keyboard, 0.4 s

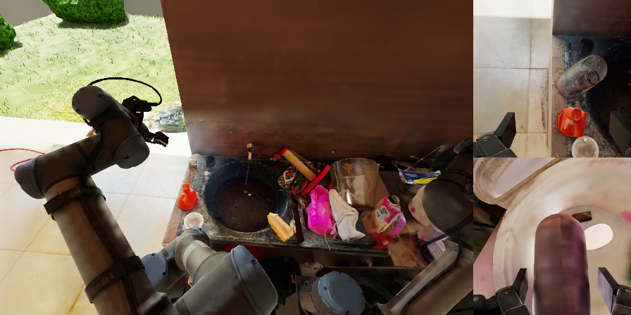R 1048 814 437, -20 96 -17, -65 0 76, 68. L -299 511 524, 5 88 48, 100 -3 -7, 87. Camera 931, 1 74 67, 100 -2 0

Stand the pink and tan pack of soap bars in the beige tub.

R> a1 r14 i1 l1 x1
